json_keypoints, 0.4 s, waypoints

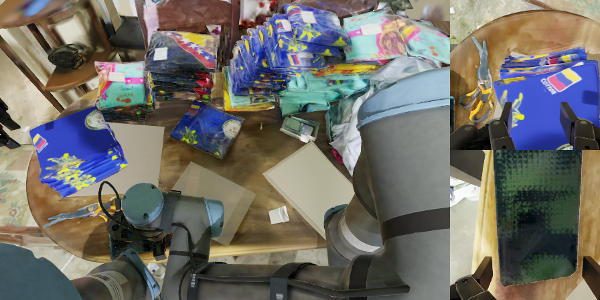R 216 147 18, -1 9 -100, 99 13 0, 87. L 422 446 271, -1 -1 -100, 96 29 -1, 50. Camera 77 -3 766, 48 -8 -87, -9 -100 4
{"right": {"points": [218.0, 136.8, 137.8, 163.4, 140.3, 18.3, 269.6, 154.5, 18.2]}, "left": {"points": [422.2, 447.1, 391.3, 454.9, 456.5, 271.1, 388.1, 436.4, 271.5]}}

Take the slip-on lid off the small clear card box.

{"right": {"points": [243.1, 72.6, 206.6, 188.3, 85.4, 87.8, 295.8, 89.2, 87.3]}, "left": {"points": [422.2, 447.1, 391.3, 456.1, 456.8, 271.0, 386.9, 436.0, 271.5]}}
